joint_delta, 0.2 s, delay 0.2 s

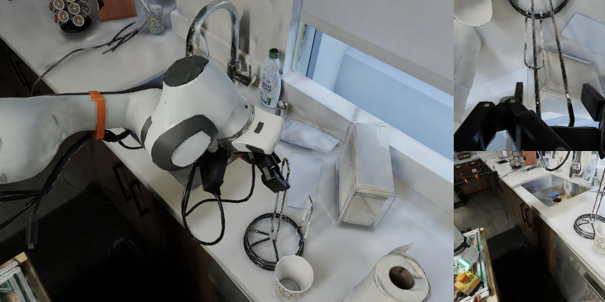R joints -2 0 -14 -111 -12 141 20, 649 -218 313, 45 -27 -85, 50 86 -1, 66. Camera 259 -501 932, 42 50 -76, 76 -65 0

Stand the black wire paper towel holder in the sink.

R498507498500513524482499
